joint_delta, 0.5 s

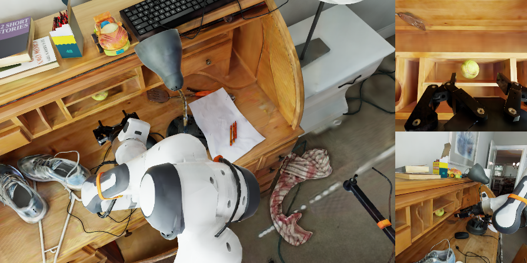R joints -45 39 45 -138 -3 229 -30, 672 7 353, 89 14 -44, -16 99 0, 79. Camera 32 -61 1311, 46 -16 -87, -33 -94 0

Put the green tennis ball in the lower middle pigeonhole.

R498496503503499494506499
